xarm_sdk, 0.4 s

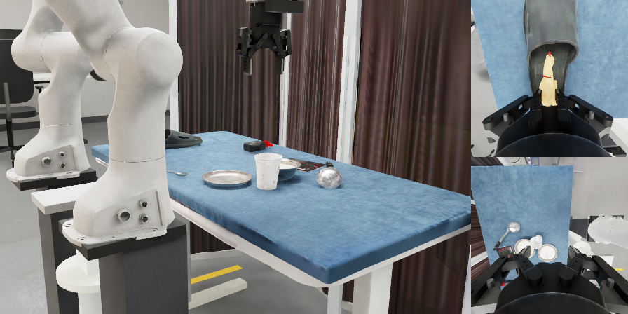R 328 -251 311, -1 -1 -100, -100 1 1, 85. L 330 425 45, 0 0 -100, -7 -100 0, 26. Camera -395 -1111 377, 58 78 -24, 80 -60 1
right.set_servo_cartesian([327.8, -251.1, 310.6, 179.3, -0.5, -90.7])
right.set_gripper_position(850)
left.set_servo_cartesian([330.2, 424.8, 44.7, 180.0, 0.3, -4.0])
left.set_gripper_position(264)

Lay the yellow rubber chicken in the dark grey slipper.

left.set_servo_cartesian([331.3, 425.2, 43.1, 180.0, 0.3, -4.0])
left.set_gripper_position(552)
